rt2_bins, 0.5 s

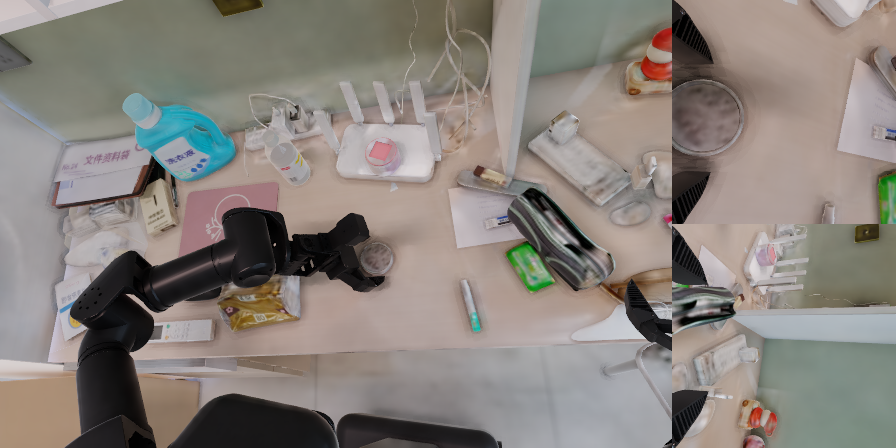R 375 -437 221, 89 38 -27, 40 -92 1, 94. L 436 21 3, 22 -48 -85, -91 -41 -1, 94. Camera 160 -202 939, 34 31 -89, 11 -95 -29

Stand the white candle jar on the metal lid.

0 128 128 128 128 128 128 0 129 128 130 128 128 128 1
